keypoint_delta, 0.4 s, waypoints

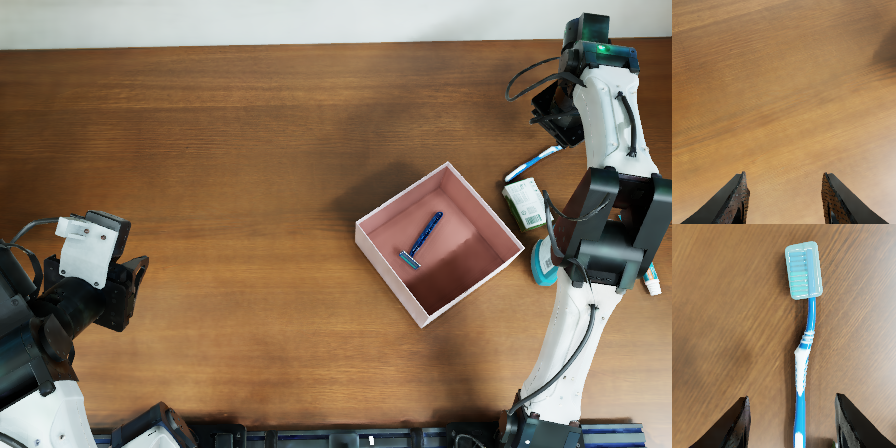R 376 838 512, 20 96 19, 56 5 -83, 39. L -268 670 222, 23 68 70, 95 0 -31, 35. Camera 920, -1 93 37, 100 1 0

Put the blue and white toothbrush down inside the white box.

R502541500489506491494503483 L500500500505499498496500501
